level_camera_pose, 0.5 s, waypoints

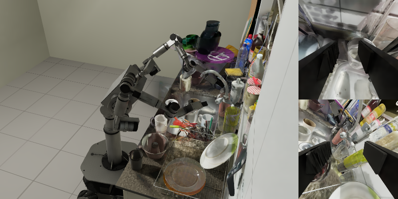R 323 973 1351, 73 25 64, 58 -71 -39, 65. L 573 1086 1799, 83 55 -11, -8 -8 -99, 38. Base. Head -2 42. Camera 1236, 0 56 83, 100 0 0
R581743588573525564558429461065 L643771700583555489492492401038 B500500500 E500500

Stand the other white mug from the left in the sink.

R581743588573525563558429461064 L646776698581557488491492401050
